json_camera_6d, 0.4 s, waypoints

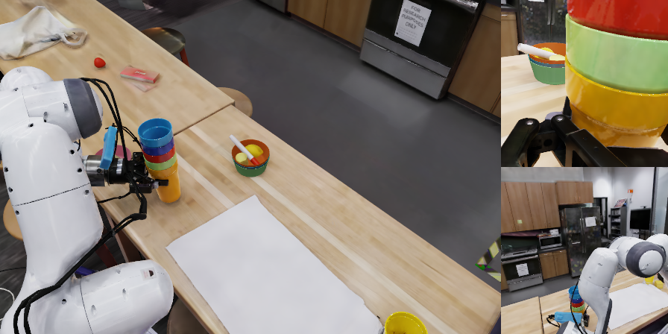R -238 16 1186, 98 2 21, 13 70 -71, 77. Camera 972, 0 -69 -72
{"arm": {"position": [-0.238, 0.016, 1.186], "rotation": [0.160, -0.718, -0.678, 0.131, 0.696, -0.706], "gripper": 0.077}}

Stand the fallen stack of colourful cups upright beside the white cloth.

{"arm": {"position": [-0.240, 0.018, 1.198], "rotation": [0.162, -0.696, -0.700, 0.128, 0.718, -0.684], "gripper": 0.088}}
